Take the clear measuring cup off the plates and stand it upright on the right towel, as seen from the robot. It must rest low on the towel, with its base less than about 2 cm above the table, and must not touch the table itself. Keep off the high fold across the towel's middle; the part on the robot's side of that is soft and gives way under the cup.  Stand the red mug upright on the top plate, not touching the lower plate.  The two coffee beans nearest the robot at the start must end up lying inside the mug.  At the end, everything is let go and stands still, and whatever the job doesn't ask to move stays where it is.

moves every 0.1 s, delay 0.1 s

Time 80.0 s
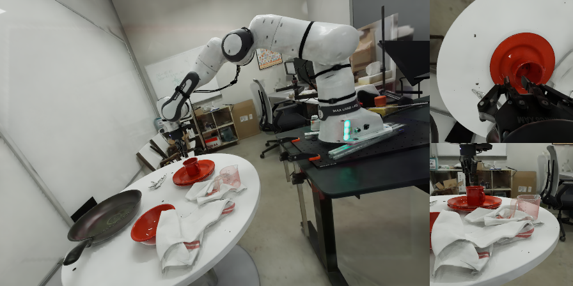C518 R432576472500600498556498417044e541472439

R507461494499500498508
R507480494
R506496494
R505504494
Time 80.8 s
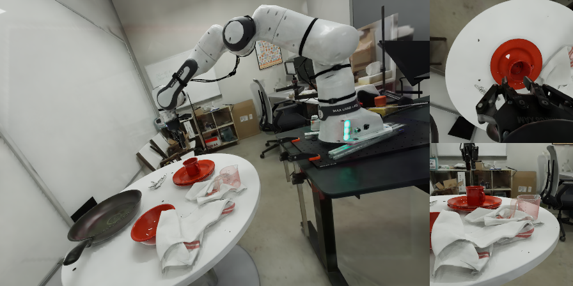C518 R435569471502600498556497417048e543467438

R498499499
R498499500
R498499501
R498499501
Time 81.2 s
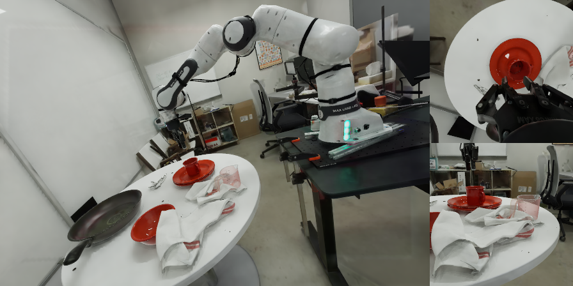C518 R435569470502600497556496417048e543467438

R498499501
R498499501
hold
hold
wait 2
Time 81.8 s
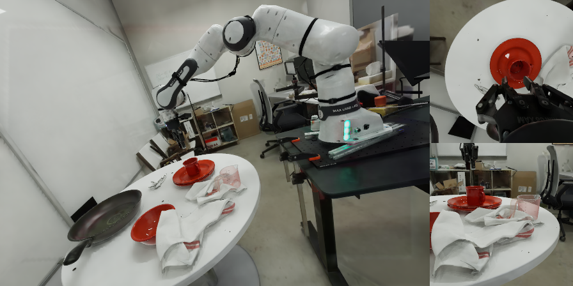C518 R434568470502600497556496417048e542467439

hold
hold
hold
hold
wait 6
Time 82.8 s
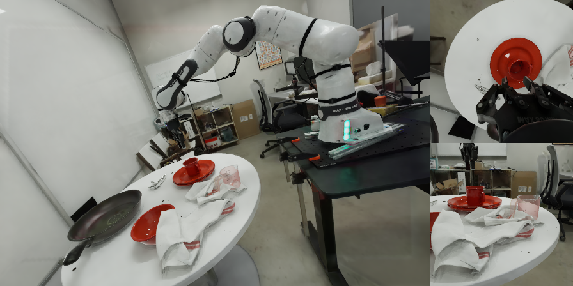C518 R434569471502600497556496417048e542467439

hold
hold
hold
hold
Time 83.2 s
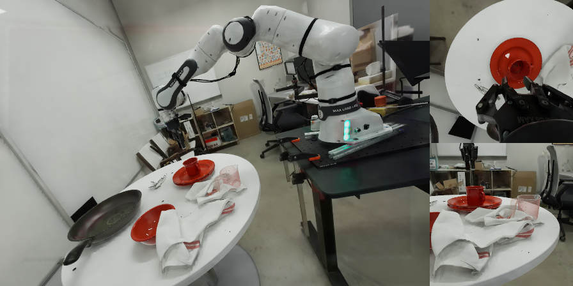C518 R434569471502600497556496417048e542467439

done
